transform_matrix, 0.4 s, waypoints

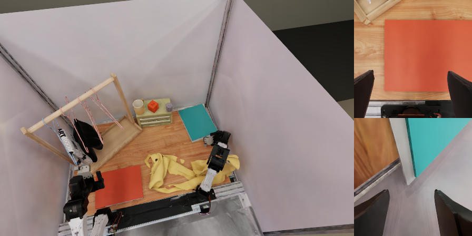R 416 -574 33, 77 1 -64, 64 -1 77, 55. L 173 303 282, 76 0 -65, 1 -100 0, 87. Camera -198 -96 1334, 54 -12 -83, -22 -98 0
right matrix: 0.001 0.639 0.769 0.416 1.000 -0.009 0.007 -0.574 0.012 0.769 -0.639 0.033; gripper: 0.055
left matrix: 0.650 0.005 0.760 0.173 0.005 -1.000 0.003 0.303 0.760 0.002 -0.650 0.282; gripper: 0.087

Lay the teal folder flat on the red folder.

right matrix: 0.003 0.635 0.773 0.439 1.000 -0.005 0.000 -0.578 0.004 0.773 -0.635 0.015
left matrix: 0.650 0.005 0.760 0.173 0.005 -1.000 0.002 0.304 0.760 0.003 -0.650 0.281
